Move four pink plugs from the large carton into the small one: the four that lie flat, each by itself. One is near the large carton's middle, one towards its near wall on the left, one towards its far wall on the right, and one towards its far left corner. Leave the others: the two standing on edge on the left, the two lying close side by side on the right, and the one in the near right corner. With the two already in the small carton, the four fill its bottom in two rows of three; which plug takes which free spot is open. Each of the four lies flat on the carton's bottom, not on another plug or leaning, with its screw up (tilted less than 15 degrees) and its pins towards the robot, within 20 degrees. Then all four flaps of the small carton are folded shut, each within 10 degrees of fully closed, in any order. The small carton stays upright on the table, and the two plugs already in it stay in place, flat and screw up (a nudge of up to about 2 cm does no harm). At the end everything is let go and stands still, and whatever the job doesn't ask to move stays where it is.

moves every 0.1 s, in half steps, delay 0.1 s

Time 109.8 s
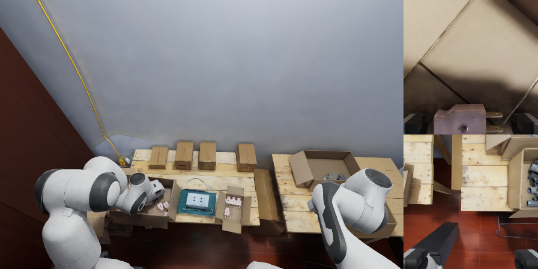C552 R625708318498600500600502499078e564632218 L426786354500600500582500557076e415637306

hold
hold
hold
hold
L500500500500500500477
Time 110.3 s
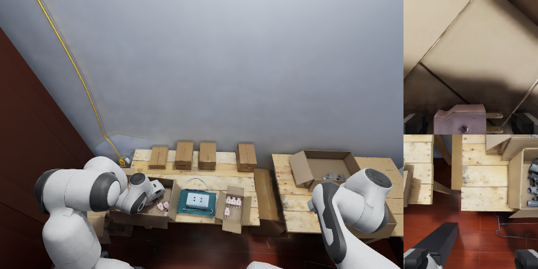C552 R625708318498600500600502499078e564632218 L426786354499600500582500557076e415637306

L500500500500500500477
L500500500500500500488
hold
hold
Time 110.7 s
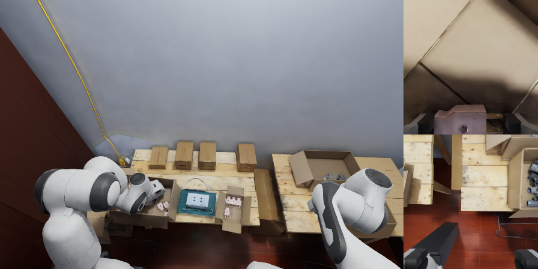C552 R625708318498600500600502499078e564632218 L426786354499600500582500557057e415637305

hold
L500468500500500500506
L500436500
L502392500
L501350494
L514344488498508502500
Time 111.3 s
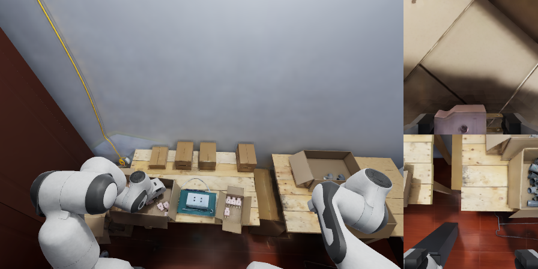C552 R625708318498600500600502499078e564632218 L428781356500600500582499558057e414634301

L527354476500516502500
L543392463500532502500
L554430458498544500500
L568462456496552501500
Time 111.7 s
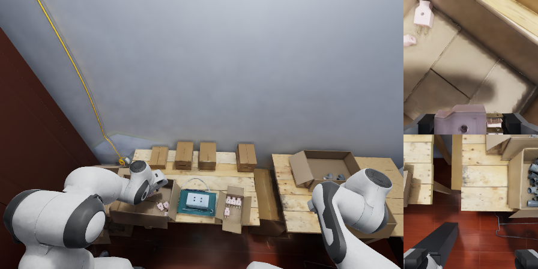C552 R625708318498600500600502499078e564632218 L433763358499600502586500550057e416626283

L579480458494556499500
L587490461494558499500
L590490465494558499500
L593490470494558499500
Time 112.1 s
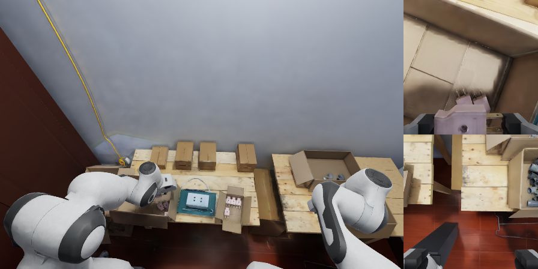C552 R625708318498600500600502499078e564632218 L445760354499600502597500525057e419626279

L594490476494558499500
L592494478494560499500
L592498480494560501500
L592502482492560501500
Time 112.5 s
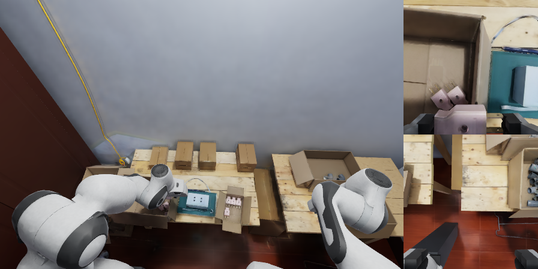C552 R625708318498600500600502499078e564632218 L459759351500600503600500497057e421626278

L592504482492560503500
L593504484492562503500
L593504484492562503500
L593502484494562503500
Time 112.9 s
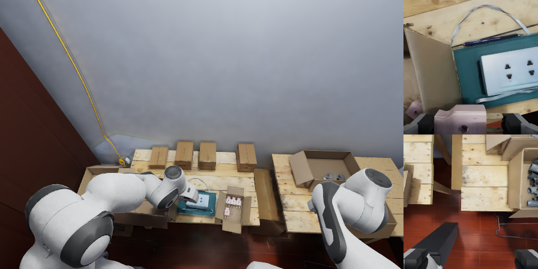C552 R625708318498600500600502499078e564632218 L473759349501600503595500469057e424627282

L593502484494562503500
L593502484494562503500
L591502485492562503500
L591502487493562505500
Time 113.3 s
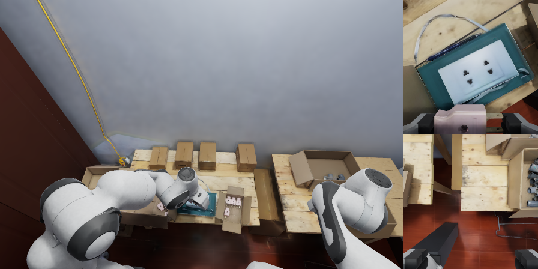C552 R625708318498600500600502499078e564632218 L487759348501600503582501443057e427629286

L593502486495562505500
L593502486495562505500
L595502486495562505500
L595502486495562505500
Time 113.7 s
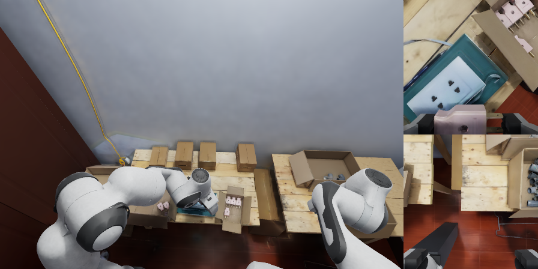C552 R625708318498600500600502499078e564632218 L501759346501600503562501422057e431632292

L595500486495562505500
L595500486495562505500
L595500486495562505500
L595500486495562505500
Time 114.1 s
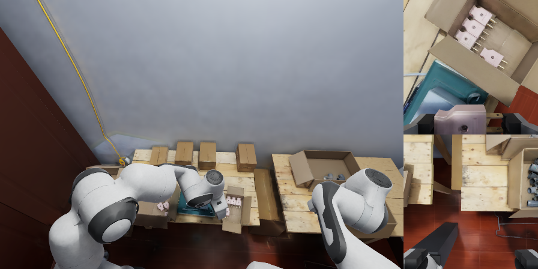C552 R625708318498600500600502499078e564632218 L515759344502600503537502407057e435636297

L597498488495562505500
L597498488495564505500
L597498488497562505500
L569498490497546505500
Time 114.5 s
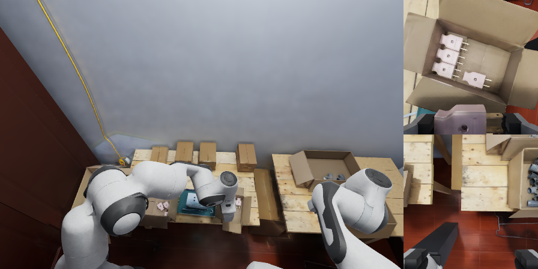C552 R625708318498600500600502499078e564632218 L529760343502600502509502400057e440641303

L561502489497544505500
L553506490497546505500
L541502492497540505500
L531510491497528505500
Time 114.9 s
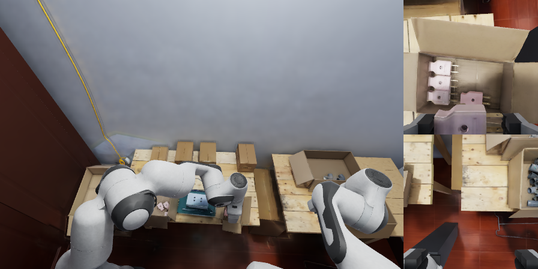C552 R625708318498600500600502499078e564632218 L538761342502600502489502401057e445646307

L521516491497516505500
L513520492497512505500
L509518493497510505500
L507514495496508503500
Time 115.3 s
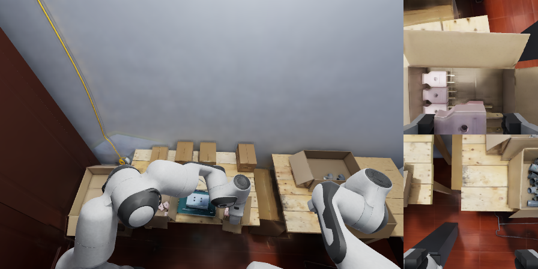C552 R625708318498600500600502499078e564632218 L541765342501600501482501402057e447650309

L508510497498506502500
L508508497500506502500
L510508497500506502500
L512504496500506500500
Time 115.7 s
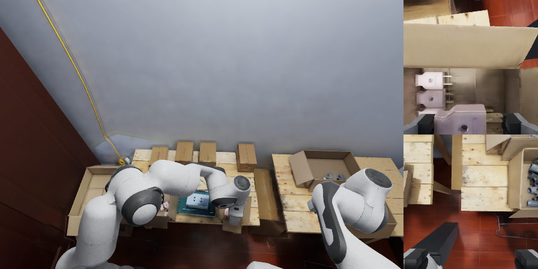C552 R625708318498600500600502499078e564632218 L541769342500600500482500402057e448652311

L512500496
L510494497
L508492497
L506490497
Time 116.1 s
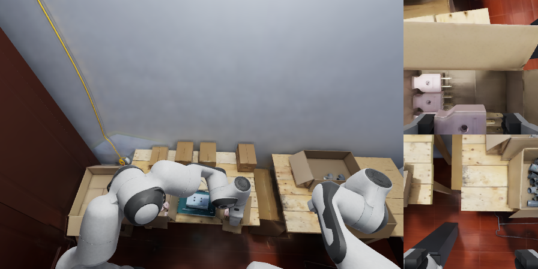C552 R625708318498600500600502499078e564632218 L542770342500600500481500402057e449653311

L506488497
L505490495
L503490495
L500492498
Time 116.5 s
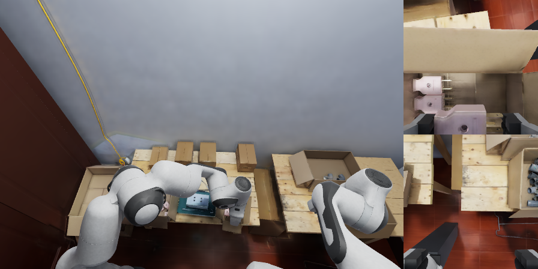C552 R625708318498600500600502499078e564632218 L543770341501600500481500402057e449653311

L496494499
L494494499
L494496499
L494496499
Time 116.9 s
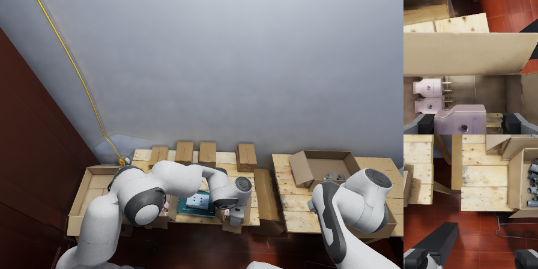C552 R625708318498600500600502499078e564632218 L543770341501600500479500402057e450653311

L494496499
L494496499
L494496499
L494496499
L494496499
L495498497
L495500497
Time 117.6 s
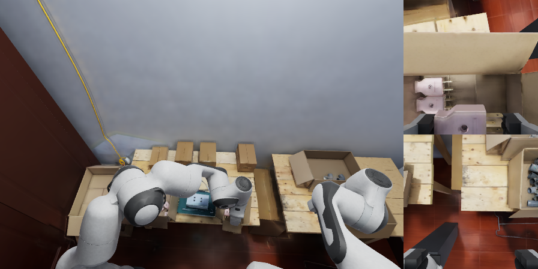C552 R625708318498600500600502499078e564632218 L543769342501600500479501402057e449653311

L497500496
L497500496
hold
hold
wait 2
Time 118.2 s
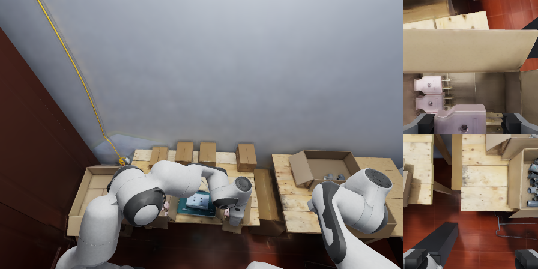C552 R625708318498600500600502499078e564632218 L543769341500600500479500402057e449652311

hold
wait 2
L512518496486498504500
L521534493473496506500
L529544492473496506500
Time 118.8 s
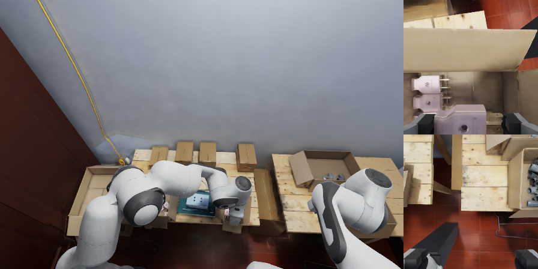C552 R625708318498600500600502499078e564632218 L542769340499600497480497402057e449653311

L540554498478498501500
L541552502486498498500
L539552502490498497500
L535546501494498499500
